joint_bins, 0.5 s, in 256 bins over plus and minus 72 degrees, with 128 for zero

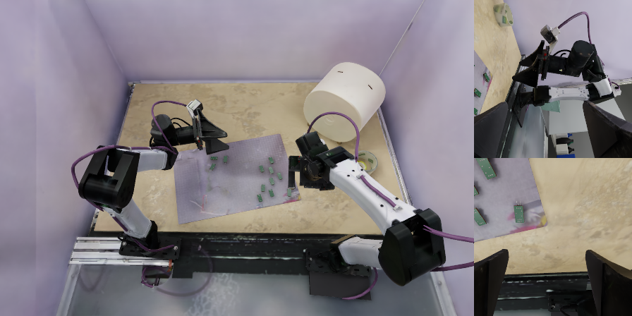R joints 28 75 53 -51 10 25, 221 -202 101, 32 -1 -95, 2 -100 2, 87. L joints -10 97 39 61 66 -85, 313 78 214, 25 -97 2, -14 -1 99, 86. Camera -139 -23 915, 48 7 -87, 8 -100 -3

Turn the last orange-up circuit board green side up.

126 127 128 127 128 127 254 128 128 128 128 128 128 255
